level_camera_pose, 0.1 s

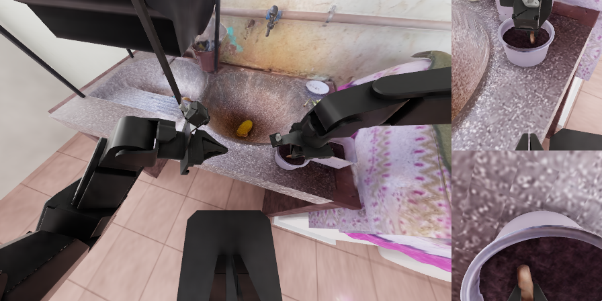R 212 341 182, 0 100 1, -7 -1 100, 7. L -6 259 150, 87 47 16, 17 1 -99, 1. Base. Camera 398, 0 87 50, 100 0 0
R553585295500600501493499600007 L498565287587547516517501401001 B500500500

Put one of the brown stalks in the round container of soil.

R552586295500600501492499600004
